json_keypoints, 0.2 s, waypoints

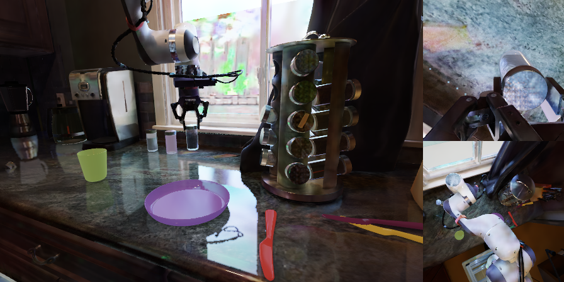R 678 22 114, 1 -2 -100, -62 78 -2, 45. Camera -36 -393 252, 88 41 -23, 42 -91 -3
{"arm": {"points": [677.5, 24.6, 233.6, 698.5, -3.1, 114.2, 657.9, 48.0, 113.1]}}

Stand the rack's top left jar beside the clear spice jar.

{"arm": {"points": [686.7, 29.0, 213.7, 694.1, 19.4, 93.7, 678.7, 39.0, 93.7]}}
